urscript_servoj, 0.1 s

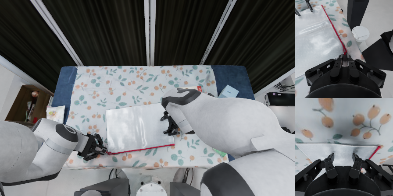R joints 19 19 -3 -143 66 145 -13, 393 -73 22, -11 50 -86, -97 -23 -1, 59. L joints 6 5 7 -166 -51 140 121, 247 230 30, -15 -54 -83, -96 27 1, 11. Camera 194 -20 864, 39 5 -92, 6 -100 -3
servoj([0.3323, 0.3242, -0.0560, -2.5040, 1.1548, 2.5275, -0.2321]) # right
rq_move(77) # right
servoj([0.0972, 0.0811, 0.1145, -2.8927, -0.8979, 2.4494, 2.1174]) # left
rq_move(221) # left

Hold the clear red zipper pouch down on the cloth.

servoj([0.3306, 0.3434, -0.0594, -2.5055, 1.1492, 2.5347, -0.2412]) # right
servoj([0.1089, 0.0457, 0.1303, -2.9073, -0.8440, 2.4090, 2.1005]) # left
rq_move(254) # left
